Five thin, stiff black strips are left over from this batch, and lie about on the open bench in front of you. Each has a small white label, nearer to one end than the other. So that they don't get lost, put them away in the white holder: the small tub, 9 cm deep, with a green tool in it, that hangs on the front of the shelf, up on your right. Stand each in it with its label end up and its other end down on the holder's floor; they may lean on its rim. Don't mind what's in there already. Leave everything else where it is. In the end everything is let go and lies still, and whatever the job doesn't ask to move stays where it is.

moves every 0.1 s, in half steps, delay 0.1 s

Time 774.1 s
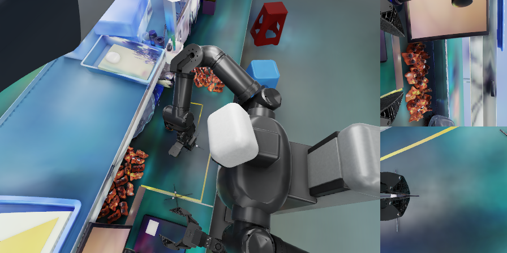C561 R496758354501600503417499555002e507624397 L467721258411526536538502593093e602668213

hold
R493488509501506504499
R484478521501512508499
R469456543499522515499
R461442558497528522499
R452426574495536529499
R452416581496538531499
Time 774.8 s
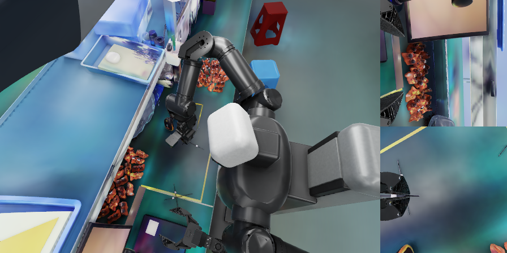C561 R490748363489599504428490568002e519620406 L467721258411526536538502593093e602668213

R452408587497540533499
R455406588497540535499
R461404592497540535499
R464402591497540535499
R467398592499538534499
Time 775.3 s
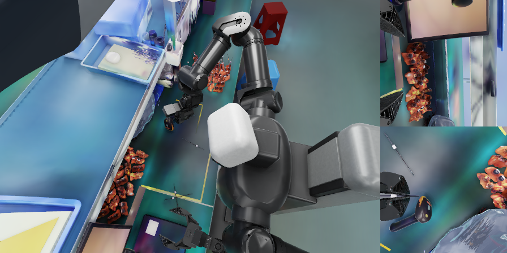C561 R479726386463592511461474588002e552620422 L467721258411526536538502593093e602668213

R471398591499536532499
R475396592499536534499
R480394594499536534499
R487394589498534537499
R490390593499534539499
